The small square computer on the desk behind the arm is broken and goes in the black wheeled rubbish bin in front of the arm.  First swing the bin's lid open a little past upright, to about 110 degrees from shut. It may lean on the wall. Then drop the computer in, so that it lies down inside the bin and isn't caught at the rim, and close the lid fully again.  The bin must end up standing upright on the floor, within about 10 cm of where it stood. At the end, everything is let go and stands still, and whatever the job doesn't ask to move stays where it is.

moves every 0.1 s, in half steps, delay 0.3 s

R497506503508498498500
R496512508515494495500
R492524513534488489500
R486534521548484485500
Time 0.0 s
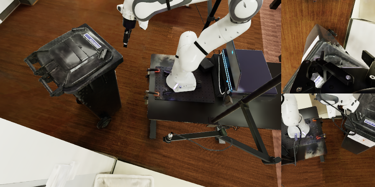C564 R483681424482597481488479403088e606592401

R478542522558480486500
R472546524565478486500
R464544518566474490500
R457540511565470494500
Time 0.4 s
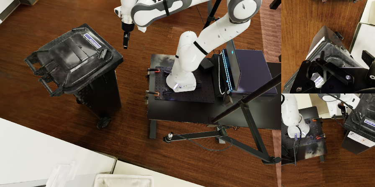C564 R482684425488599495494494400088e603590399

R449536497561464500500
R443534485556460505500
R441542466551454509500
R441550454548450512500
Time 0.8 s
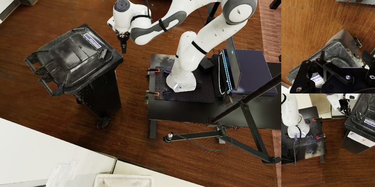C564 R477691426491596527510528404088e595588395

R446566435542446514500
R448578422536444514500
R454578422527448512500
R460574427520454510500
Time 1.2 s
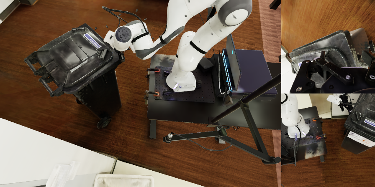C564 R468697419477584549530554421088e587586391

R465558444513466508500
R469544455508474506500
R474524472504484505500
R476508484501492504500
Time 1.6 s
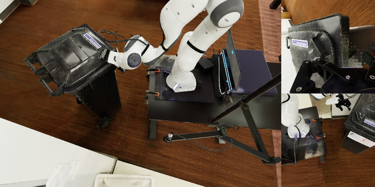C564 R462708407458573554545568442088e577585389

R479500494
R483496499
R484494501
R486494502
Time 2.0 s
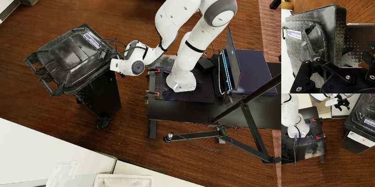C564 R461713403453571552549570448088e571585389

R490496501
R494500500
R497502497
hold
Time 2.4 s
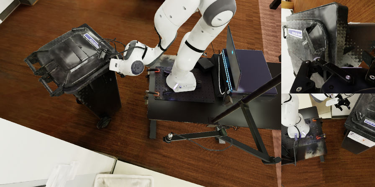C564 R459712403452571552548571448088e570585389

hold
hold
hold
hold
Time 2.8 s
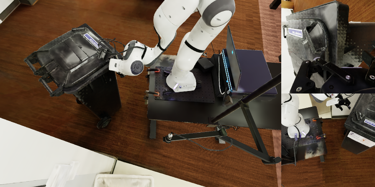C564 R459712403452571552548571448088e570585389

R493510513494500495500
R486522523491498492500
R477536539487498485500
R471546549484498482500
R469544548486498481500
R469540541489498485500
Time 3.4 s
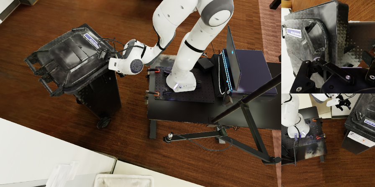C564 R458713404452573550549569446088e568585390

R470530532492496488500
R471522526495496491500
R472514526498496494500
R472510526499496496500
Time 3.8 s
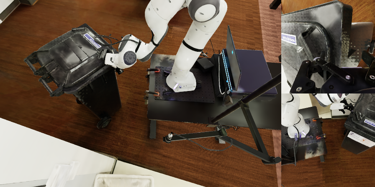C564 R454719411458579545552561441088e560586395

R474506525
R475506527
R476502522
R478502522
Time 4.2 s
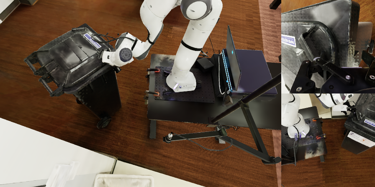C564 R451721415459581543553559440089e555587399

R478502522
R478502522
R478502522
R478502522
R478502522
R478502522
R478502522
R478502522
R478502522
R478502522
R478502522
R471498526506496498500
R463492530509496501500
R463466530518496496500
R462440531523498495500
R457406530536498493500
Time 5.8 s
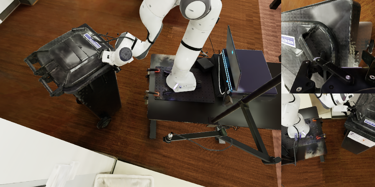C564 R451721415459581543554559440089e554587399

R453372530547498496500
R440340529563492507500
R429316527573486519500
R417302522582480527500
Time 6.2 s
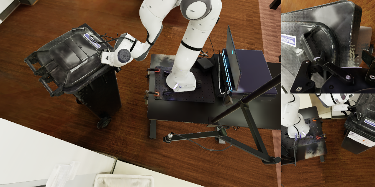C564 R451720416463580548557560445088e555587398

R409296516586476532500
R401294506581472531494
R398296495577470530494
R400300481565472521474
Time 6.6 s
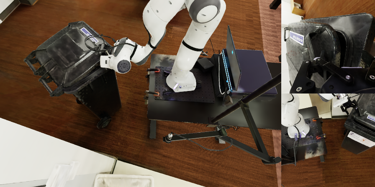C564 R449703419457555571557578474088e560586393

R403304472557476515479
R408310462552480506472
R413314456551482501483
R415322449546484494485
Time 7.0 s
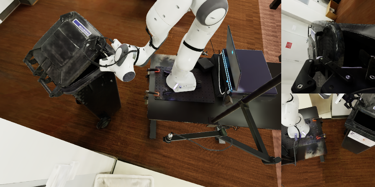C564 R441684418443527577550587506074e563586390

R415330443544486488493
R417340430546488485491
R420348420545488484500
R422358407547486483500
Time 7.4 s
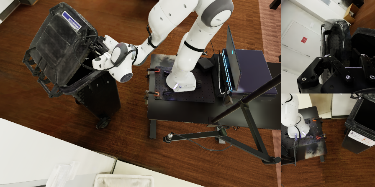C564 R431662411435510575548583530046e566585388

R424368398547484483500
R417380390550478484500
R412390387550474484500
R405404385547472483500
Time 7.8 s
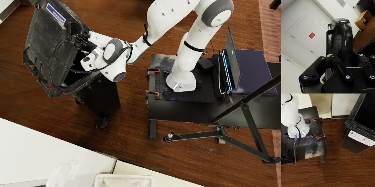C564 R419643401430500571551570550040e565586388

R398418383545470482500
R389432382541470478505
R383446382540472475505
R378462381537474471506
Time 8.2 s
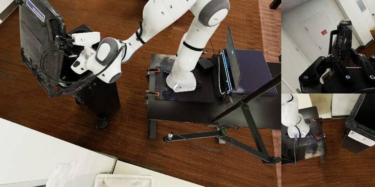C564 R408627387420489560547552572040e561586389

R373472377537474471500
R370480373535478470500
R369488372534480468500
R367498372533486464500
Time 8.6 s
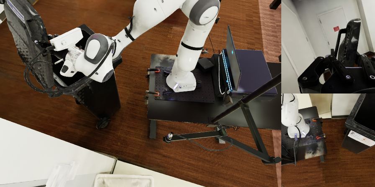C564 R393618371411488545540531586047e552588391

R365504371531490465500
R365516373530492463500
R366526375528494462500
R375534384526496462500
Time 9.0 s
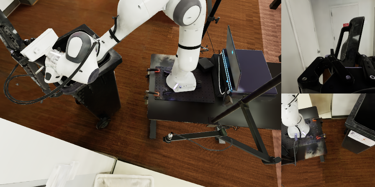C564 R377615356406493535534510594048e537594392

R385540394523496466500
R405540411518498469500
R420540427515498474500
R447534452509500481500
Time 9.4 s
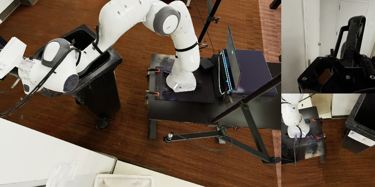C564 R361615340405503532531491595048e519606388

R466530471506500486500
R481524485503502489500
R489520493503502491500
R494518495501502491500
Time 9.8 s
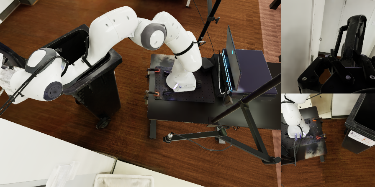C564 R351618331405509530528482594048e508620381

R497518497501502491500
R497518499502502493500
R497516499503502495500
R500516500
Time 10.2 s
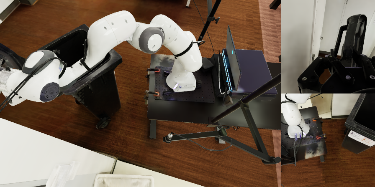C564 R349619330405510530528481594048e507623379

R501516502
R501516502
R503516501
R503516501
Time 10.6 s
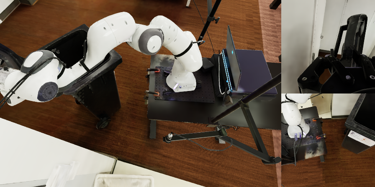C564 R349619329405512530527480594048e506624378

R503516501
R503516501
R503516501
R512514498
R523512495
R546510487
R569506480
R599500475
R620492475500502500500
R632488494492506501500
R637494509485508499500
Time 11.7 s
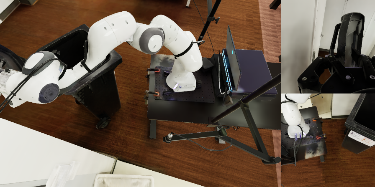C564 R351620327406513530527480594048e508622378

R637506534476514497493
R636516551470516497493
R633526569461522498479
R631534582457524497485
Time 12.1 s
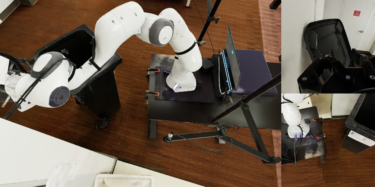C564 R364619325407518531529485595047e516611381

R629542596453530496473
R627546602451534497484
R623552610449538497475
R620558615447540498485
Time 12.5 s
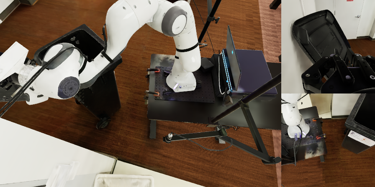C564 R376622334411529536539504592026e527600385

R616564623445542499492
R613568630444546501500
R609572638444550503500
R608574642442552504500
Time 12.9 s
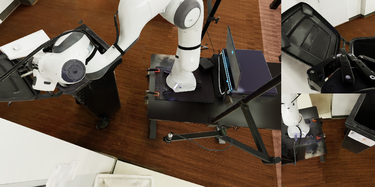C564 R389629349421545542557526578000e538593389

R609578644442554504500
R609580646440556504500
R610584648441560506500
R612588647441562506500
